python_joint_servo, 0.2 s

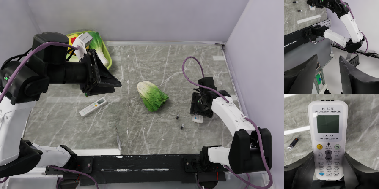R joints 5 72 43 -43 5 17, 228 -291 76, 33 -7 -94, -21 -98 0, 49. L joints -37 75 120 -78 27 -58, 137 77 471, 33 -81 -49, -8 -54 84, 43. Camera -186 11 961, 51 -3 -86, -2 -100 3
right.servo_j([0.079, 1.252, 0.749, -0.753, 0.096, 0.302])
right.gripper.move(0.049)
left.servo_j([-0.653, 1.314, 2.096, -1.366, 0.475, -1.017])
left.gripper.move(0.043)

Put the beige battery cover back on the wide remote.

right.servo_j([0.078, 1.257, 0.752, -0.758, 0.088, 0.298])
right.gripper.move(0.006)
